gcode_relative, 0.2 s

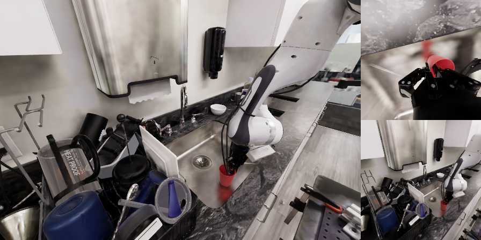R 451 -54 -73, 3 13 -99, 23 97 13, 14. Camera 244 459 466, 67 -58 -46, -66 -76 -1

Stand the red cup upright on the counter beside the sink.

G91 G1 X-0.1 Y-0.5 Z-0.3 A0.0 B0.0 C0.0 S0.0
